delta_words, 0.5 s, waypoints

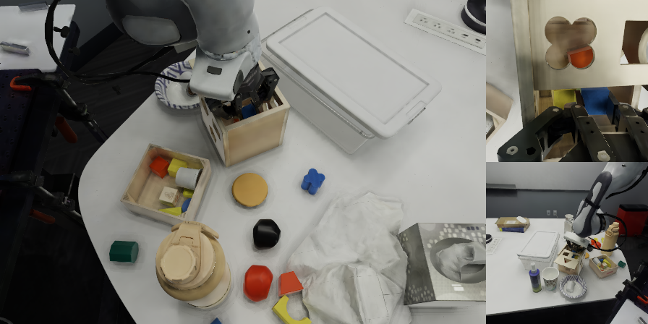R 9 507 371, 15 99 7, 90 -16 41, 29. Camera 612, 0 89 46, 100 0 0

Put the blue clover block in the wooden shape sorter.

R right 9 away 1 tipright 1 open 15
